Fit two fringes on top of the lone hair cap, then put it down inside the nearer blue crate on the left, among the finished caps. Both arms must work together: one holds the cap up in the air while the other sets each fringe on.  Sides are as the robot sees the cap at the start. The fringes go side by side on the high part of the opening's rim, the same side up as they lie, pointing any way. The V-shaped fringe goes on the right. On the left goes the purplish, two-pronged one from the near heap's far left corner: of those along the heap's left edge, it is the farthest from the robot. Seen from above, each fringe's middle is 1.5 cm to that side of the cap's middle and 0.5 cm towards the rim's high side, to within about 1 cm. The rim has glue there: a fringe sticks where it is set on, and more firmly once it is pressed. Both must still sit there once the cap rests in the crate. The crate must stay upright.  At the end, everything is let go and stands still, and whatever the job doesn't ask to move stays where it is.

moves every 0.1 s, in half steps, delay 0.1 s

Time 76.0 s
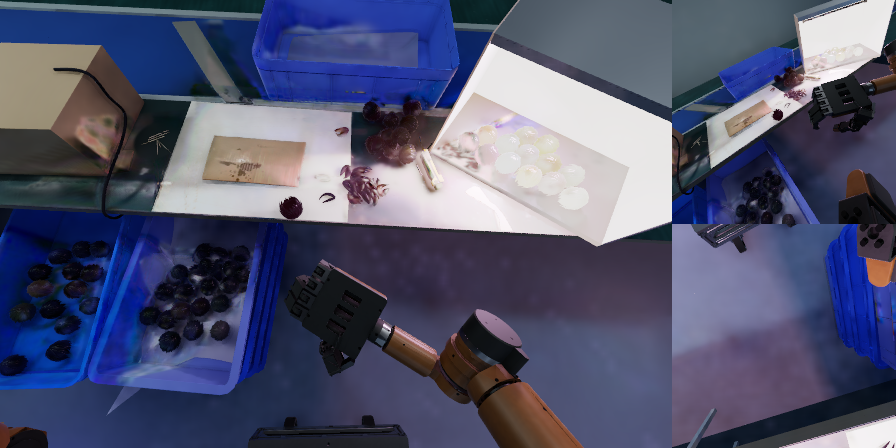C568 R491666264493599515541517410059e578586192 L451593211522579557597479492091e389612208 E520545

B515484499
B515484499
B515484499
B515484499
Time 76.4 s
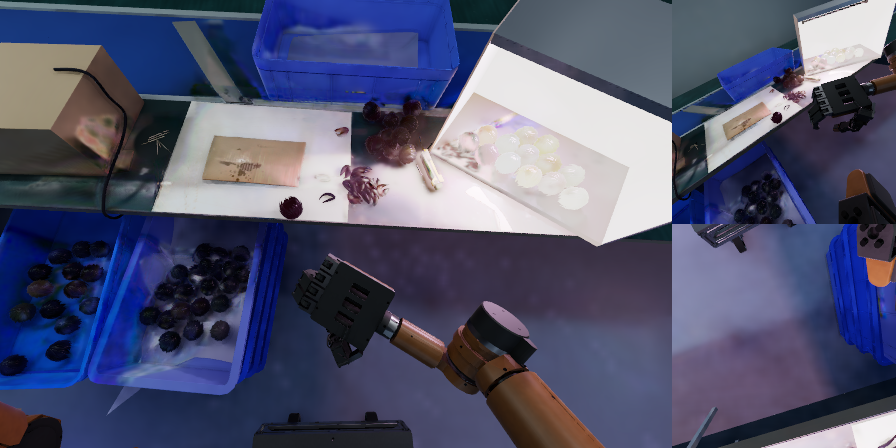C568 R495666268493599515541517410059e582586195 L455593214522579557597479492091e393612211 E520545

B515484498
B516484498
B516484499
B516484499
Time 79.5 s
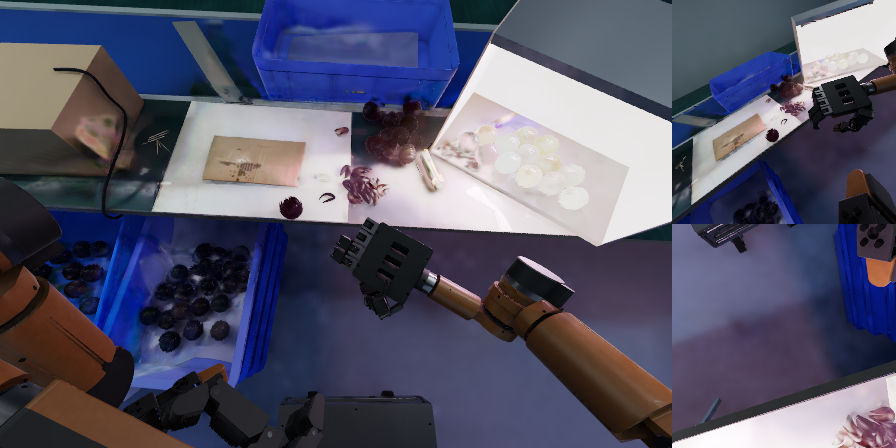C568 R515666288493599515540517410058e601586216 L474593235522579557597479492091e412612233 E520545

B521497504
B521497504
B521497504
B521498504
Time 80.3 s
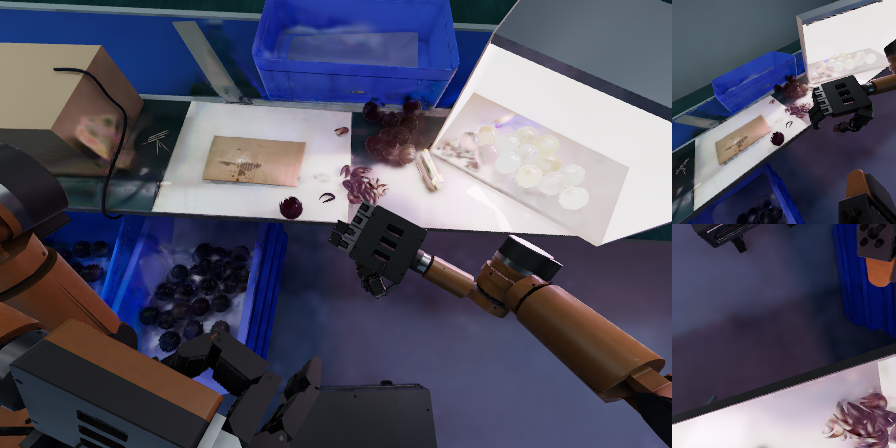C568 R513666298493599515541517410058e600586226 L473593244522579557597479493091e411612241 E520545

B521497504
B521497504
B521497504
B521497504
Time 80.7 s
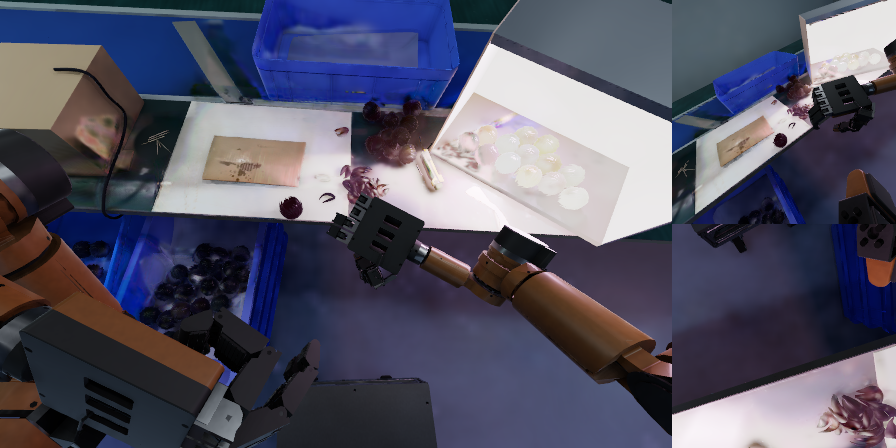C568 R512666303493599515542517411058e600586231 L472593249521579557597479493091e411612246 E520545

B521497504
B521498504
B521498504
B521498504
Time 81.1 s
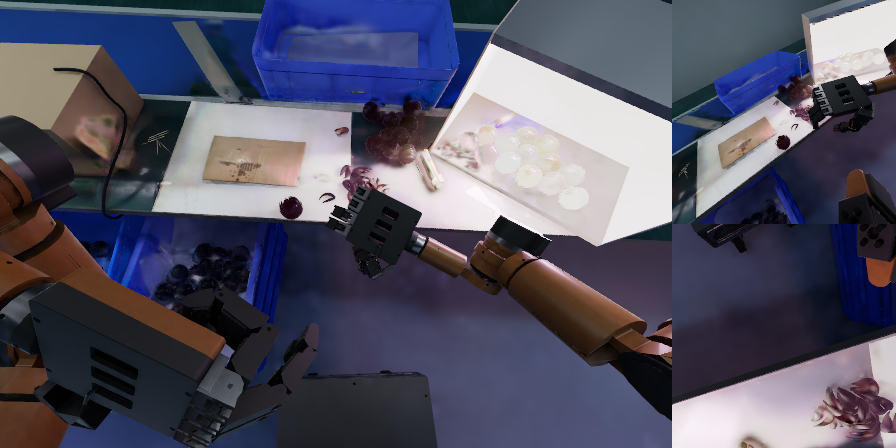C568 R512666308493599515542517411058e599586237 L472593253521579558597479494091e410612250 E520545

B521497504
B521497504
B521497504
B522497504
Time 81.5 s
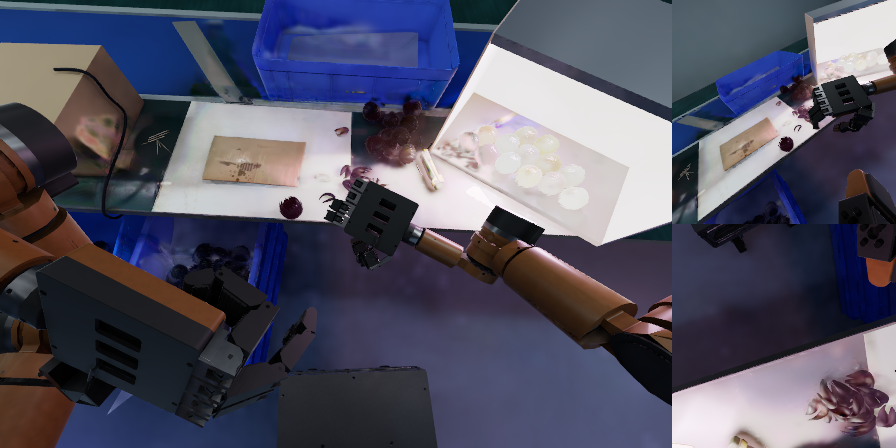C568 R511666313493599515543517411058e599586243 L471593258521579558598479494091e409612254 E520545

B522497504
B522497504
B521497504
B521498504
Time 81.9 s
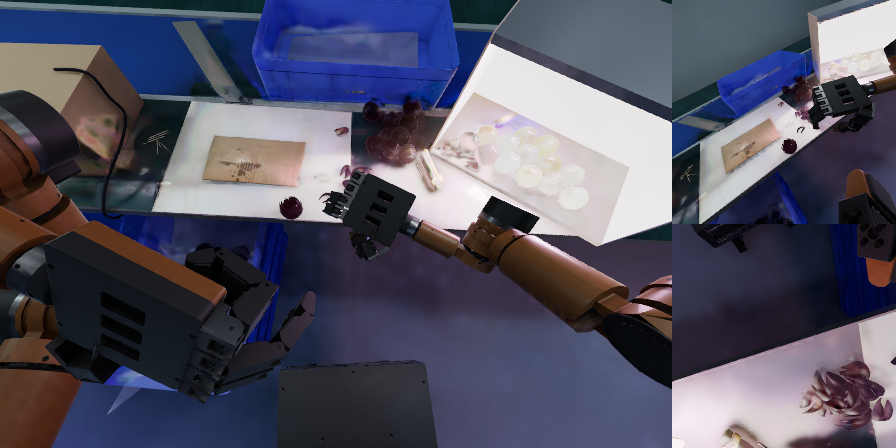C568 R510666317493599515543517411058e598586247 L471593263520579558598479495091e409612258 E520545

B521498504
B521498504
B521497505
B521497505
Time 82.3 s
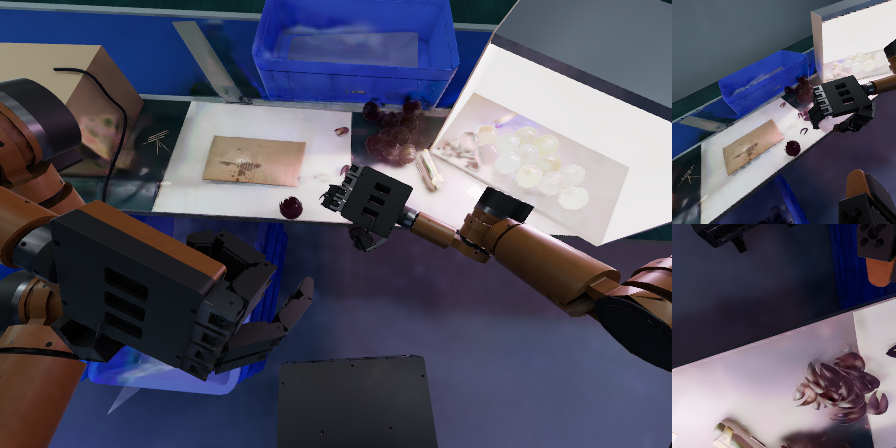C568 R509666322492599515544517412058e597586253 L470593267520579558598479496091e408612262 E520545

B521497504
B521497504
B521497504
B521497504
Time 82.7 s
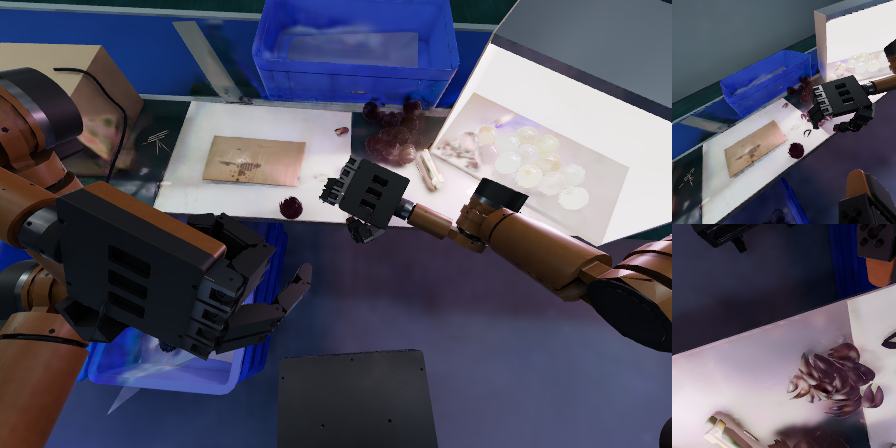C568 R508666327492599515544517412058e597586258 L469593272520579558598479496091e407612266 E520545

B521498504
B521498504
B521498504
B521497504
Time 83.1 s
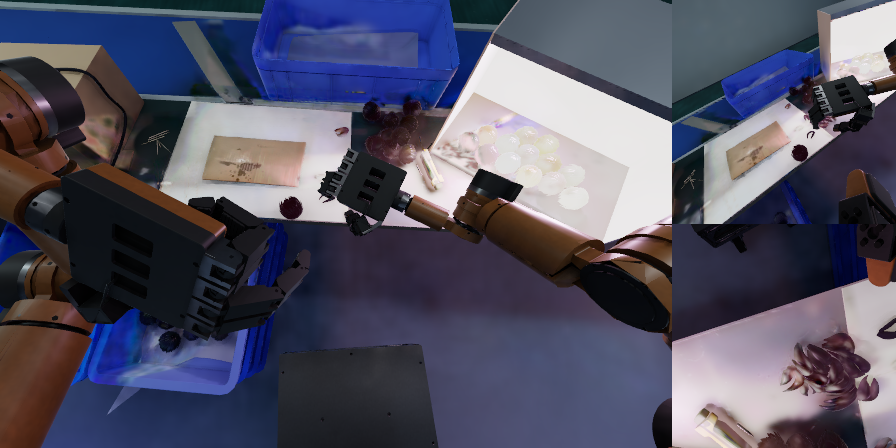C568 R506666332492599515545517412058e596586264 L468593277519579558598479497091e407612271 E520545

B521497504
B521497504
B521497505
B521498504
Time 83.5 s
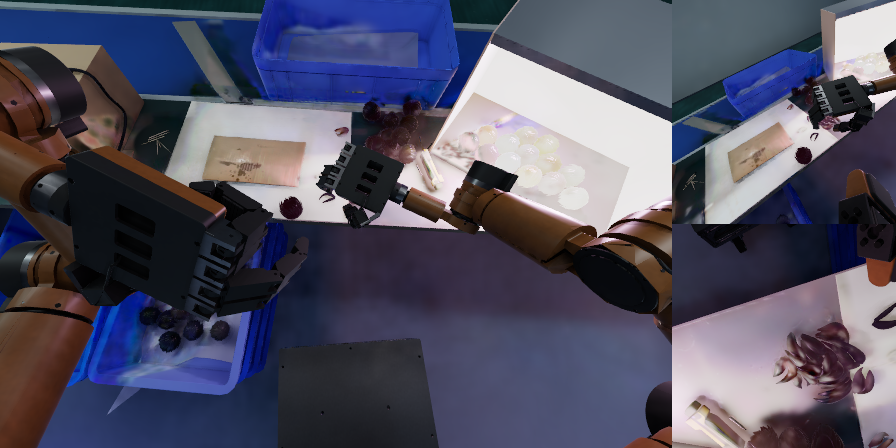C568 R505666336492599515546517413058e596586269 L468593281519579558598479497091e406612275 E520545

B521498504
B521498504
B521497504
B521497504
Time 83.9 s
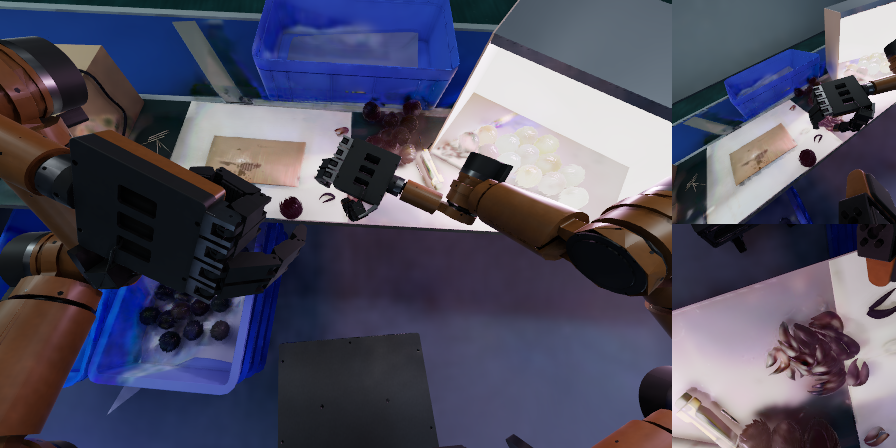C568 R504666341492599515546517413058e595586274 L467593285519579558598479498091e405612279 E520545

B521497505
B521497504
B521498504
B521498504
